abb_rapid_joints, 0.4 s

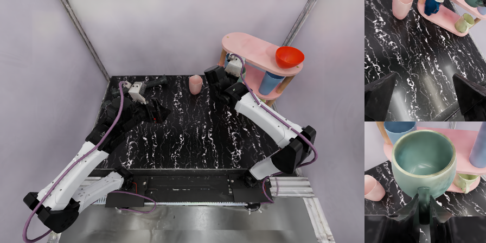R joints 36 88 86 -36 64 36, 385 -200 318, 81 -52 -27, -54 -84 -1, 12. L joints -34 50 55 -22 3 -24, 246 115 311, 76 -57 -29, -44 -80 41, 87. Camera -136 21 855, 51 0 -86, -2 -100 -2
T_ROB_R: MoveAbsJ [36.0,88.0,85.6,-36.0,63.6,36.1], vmax, fine, tool0;
T_ROB_R: g_MoveTo 12.2;
T_ROB_L: MoveAbsJ [-33.8,50.0,55.0,-22.5,2.6,-24.4], vmax, fine, tool0;
T_ROB_L: g_MoveTo 87.4;

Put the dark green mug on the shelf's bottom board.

T_ROB_R: MoveAbsJ [36.8,86.5,71.4,-27.5,67.7,40.9], vmax, fine, tool0;
T_ROB_R: g_MoveTo 0.0;
